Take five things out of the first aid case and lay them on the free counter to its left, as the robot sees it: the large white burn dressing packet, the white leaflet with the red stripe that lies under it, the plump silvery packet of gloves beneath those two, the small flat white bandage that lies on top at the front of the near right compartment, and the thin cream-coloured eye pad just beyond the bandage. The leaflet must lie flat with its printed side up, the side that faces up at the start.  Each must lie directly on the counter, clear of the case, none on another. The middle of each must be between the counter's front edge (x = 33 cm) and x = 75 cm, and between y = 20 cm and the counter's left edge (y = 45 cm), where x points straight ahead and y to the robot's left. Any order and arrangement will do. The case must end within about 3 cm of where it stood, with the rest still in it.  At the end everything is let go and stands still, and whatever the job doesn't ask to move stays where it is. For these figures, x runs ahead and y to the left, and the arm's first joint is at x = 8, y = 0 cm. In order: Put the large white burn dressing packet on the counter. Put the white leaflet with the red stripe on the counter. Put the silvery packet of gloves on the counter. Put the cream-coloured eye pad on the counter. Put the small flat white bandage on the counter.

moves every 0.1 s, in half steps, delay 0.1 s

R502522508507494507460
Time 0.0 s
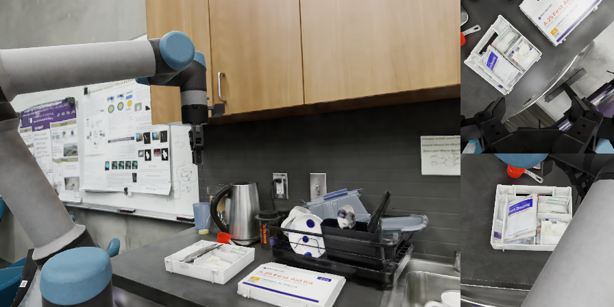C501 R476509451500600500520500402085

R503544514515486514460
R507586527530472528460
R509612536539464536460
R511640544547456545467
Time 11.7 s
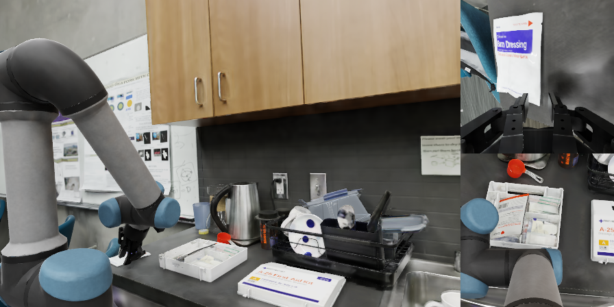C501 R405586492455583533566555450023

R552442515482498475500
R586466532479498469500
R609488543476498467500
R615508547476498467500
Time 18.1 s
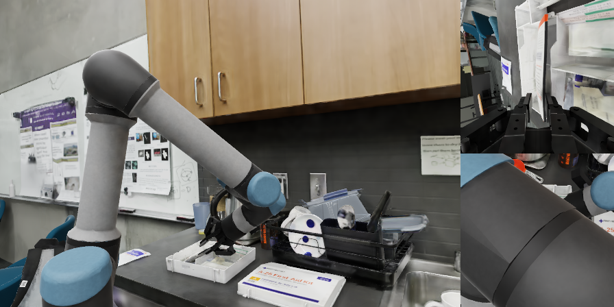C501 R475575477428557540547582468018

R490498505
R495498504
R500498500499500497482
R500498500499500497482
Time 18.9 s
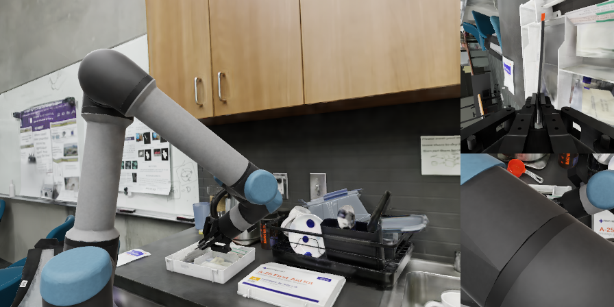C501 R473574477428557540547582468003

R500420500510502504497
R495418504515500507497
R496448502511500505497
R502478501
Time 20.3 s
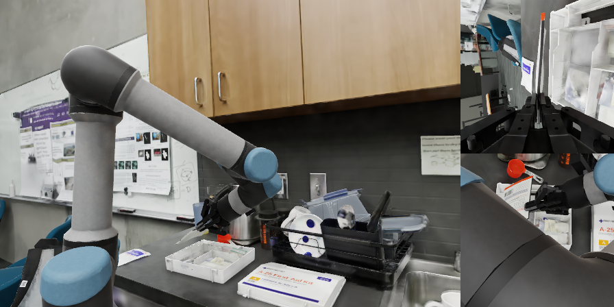C501 R471560480427552544545585473003

R414516602501508494497
R400518617501506494497
R399518616499506495497
R397520615499506495497
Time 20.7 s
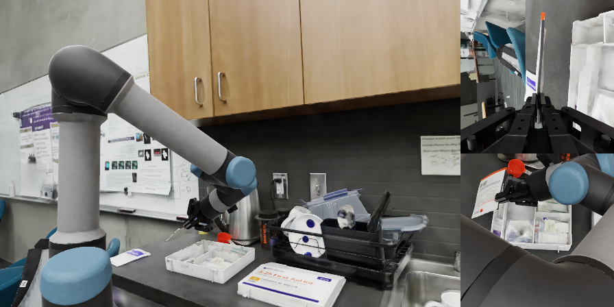C501 R457562498431555548547584472003

R395522614500506496497
R399530607500506496497
R403540598
R417548578498504499497
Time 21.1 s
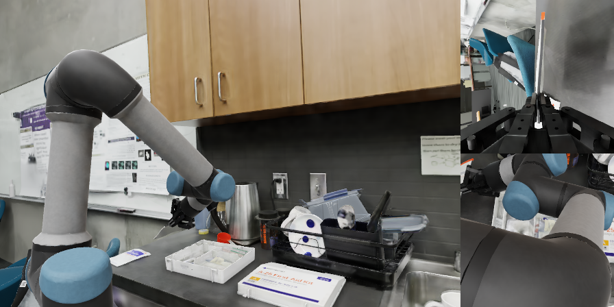C501 R439566519436557551549582470003

R427552561
R440554545
R444558538
R462534524494500494525
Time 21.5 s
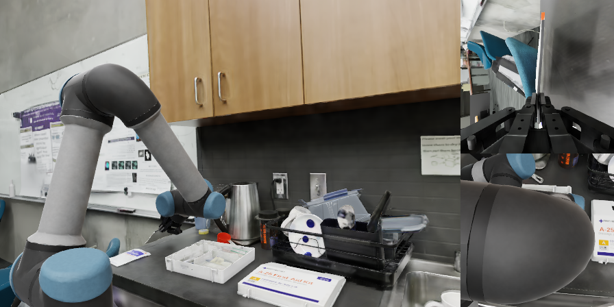C501 R427574531437557552549582470003

R474512512491500488525
R496516495483500478525
R510538487479502473511
R517554484475502468500
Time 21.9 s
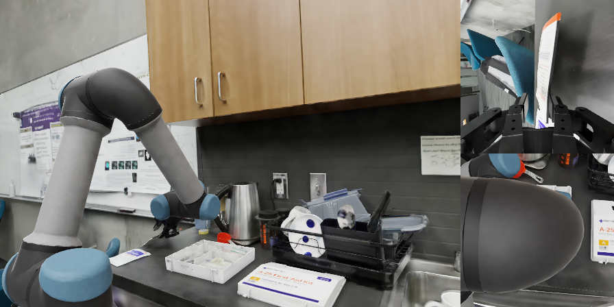C501 R424579533443566548556575464028

R513556487473502467500
R509540489481500477500
R510524487489500487500
R511510486
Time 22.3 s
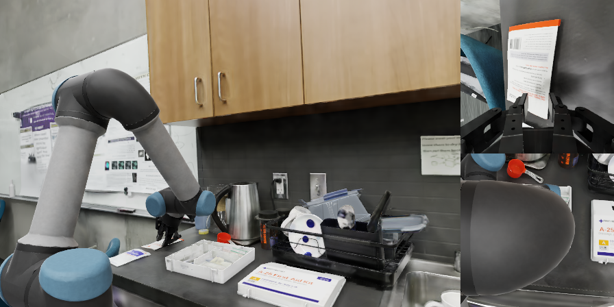C501 R427587530456581539567558454028

R515506483
R510504487
R504502493
R498504496
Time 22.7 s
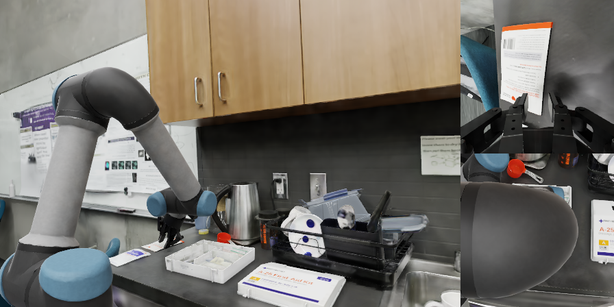C501 R430587528457582538568557454028

R497504498
R497502498
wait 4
R501476498500496500500
R503448495500490500500
R512408488500476496500
R520388482500466493500
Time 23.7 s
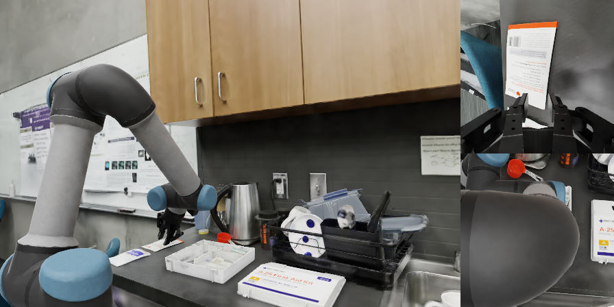C501 R430582527456582536570557456028

R541408464501446487540
R555442445502432485540
R571478426503414480538
R578490419503408480526
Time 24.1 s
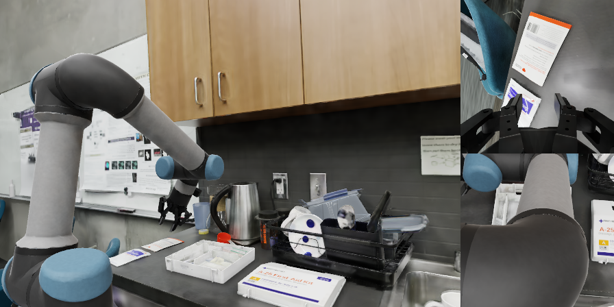C501 R437568519452586519585551485049

R583500415502404478513
R584502416501404479500
R583502415499404478500
R584502416501404479500
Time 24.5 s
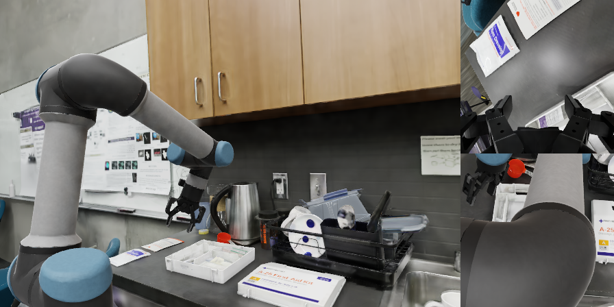C501 R451568504461592492584539539068

R578510419500412481500
R575516424502422482500
R554530439500452488500
R538538453501476494500
